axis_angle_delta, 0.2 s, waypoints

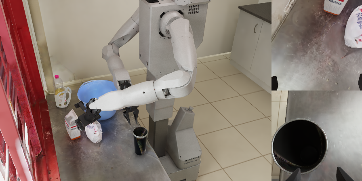R 336 339 215, 0 66 -75, 100 -1 -1, 40. L 615 331 279, 24 -44 -86, -88 -48 0, 90. Base. Head 0 61. Camera 758 1527 1307, -29 -77 -56, -94 35 0

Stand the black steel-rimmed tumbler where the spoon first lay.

right position: -0.2 -2.0 3.2; rotation: 0.59 0.74 -0.32 0.7; gripper: 4.1
left position: 0.0 0.0 0.0; gripper: 9.0
base: 0.0 0.0 0.0
